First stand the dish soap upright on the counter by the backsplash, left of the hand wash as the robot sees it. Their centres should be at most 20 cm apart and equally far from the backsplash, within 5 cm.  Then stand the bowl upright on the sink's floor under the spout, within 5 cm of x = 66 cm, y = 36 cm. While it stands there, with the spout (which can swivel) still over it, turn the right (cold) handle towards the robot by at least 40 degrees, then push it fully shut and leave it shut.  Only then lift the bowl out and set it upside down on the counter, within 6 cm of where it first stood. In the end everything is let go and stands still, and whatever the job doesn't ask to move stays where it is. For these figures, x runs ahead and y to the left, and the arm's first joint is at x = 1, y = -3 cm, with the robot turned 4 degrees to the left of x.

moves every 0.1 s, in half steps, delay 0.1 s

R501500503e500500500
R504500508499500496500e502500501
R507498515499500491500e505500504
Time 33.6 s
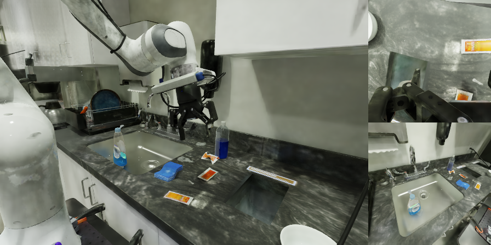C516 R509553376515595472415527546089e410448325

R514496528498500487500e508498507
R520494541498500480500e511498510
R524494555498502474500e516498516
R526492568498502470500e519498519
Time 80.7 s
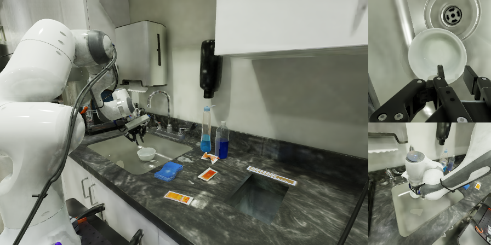C516 R433607511523596518424529441032e416481401

R599408403500476500500
R597410415502476501500
R597410425504474501500
R588422447504476501500
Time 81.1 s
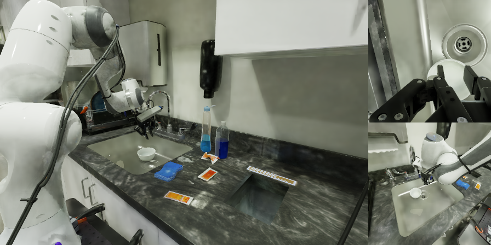C516 R451593501522595520431530434032e424470390

R579436466504478501500
R569448483504480501500
R537470489503486503500
R537476508502488505500
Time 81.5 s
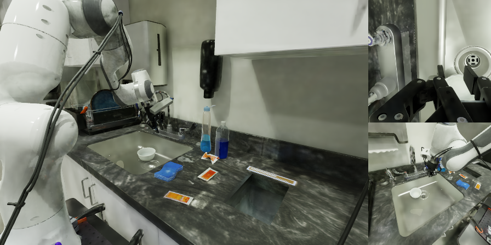C516 R466583498523595523438532429032e430465383

R542476525502486505500
R556472540502486505500
R545482534501490504500
R546492545501490504500
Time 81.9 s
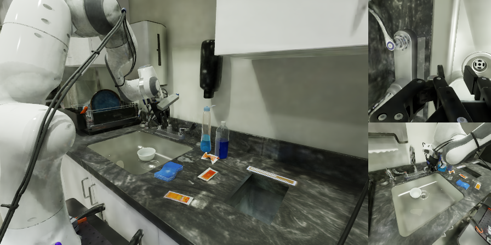C516 R473578500522594525442533426032e433465382

R544498557501488504500
R550498570501488504500
R540504558501490504500
R542504563500490506500
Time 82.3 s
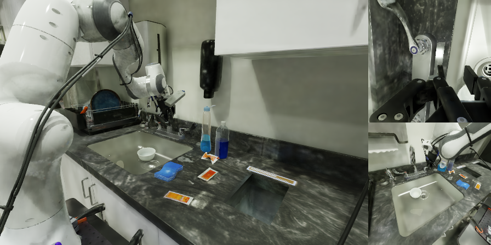C516 R481574506522594527446535424032e437468384

R538504562498490506500
R538502563500490506500
R534502560500492506500
R523506550500492506500
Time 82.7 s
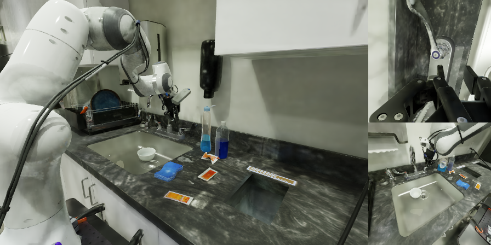C516 R488573513521594528448535422032e441473388

R517510544500492506500
R512510538500492506500
R509510535500494506500
R506508532500494506500
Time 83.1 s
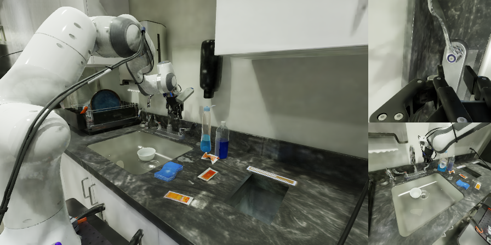C516 R493572518521594528450535421032e444477391

R505508529500494506500
R504508527500494506500
R502510526500494506500
R500510523500494506500
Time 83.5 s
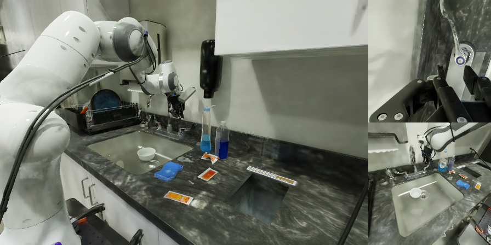C516 R495572520521593529451535421032e445480393

R495512520500494506500
R492512516500494506500
R489512513500496506500
R488512511500496506500
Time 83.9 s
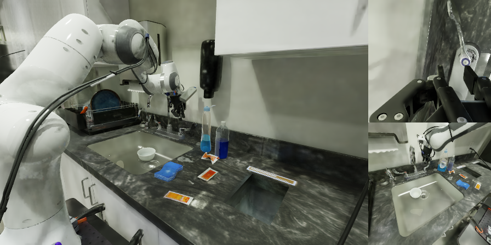C516 R497571522521593529451536420032e446481394

R487512508500496506500
R487512508500496506500
R489510507500496506500
R494506506
